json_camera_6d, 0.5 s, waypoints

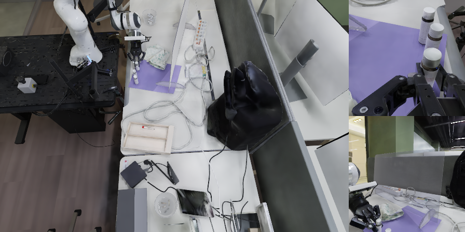R -262 -359 1405, 6 100 8, -100 6 -5, 23. Camera 1150, 0 -45 -89
{"arm": {"position": [-0.262, -0.359, 1.405], "rotation": [0.050, 0.072, -0.996, -0.997, 0.062, -0.045], "gripper": 0.023}}

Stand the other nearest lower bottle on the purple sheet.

{"arm": {"position": [-0.257, -0.351, 1.426], "rotation": [0.034, 0.059, -0.998, -0.997, 0.070, -0.030], "gripper": 0.000}}
